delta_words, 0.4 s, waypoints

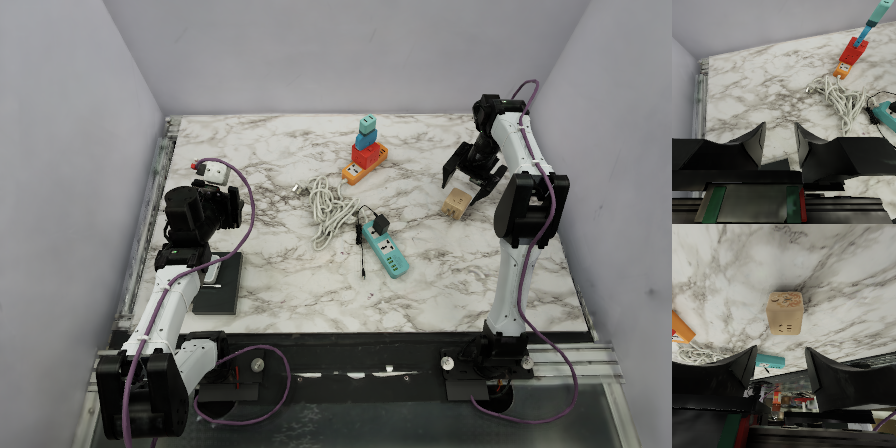R 325 859 585, -4 100 -2, 78 2 -62, 78. L -241 777 504, 21 34 92, 97 0 -22, 45. Camera 960, 0 87 49, 100 0 0

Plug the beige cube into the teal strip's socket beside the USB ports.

R right 14 down 11 away 10 tipaway 1 ccw 2 tipright 2 close 1 L right 0 tipaway 0 open 1
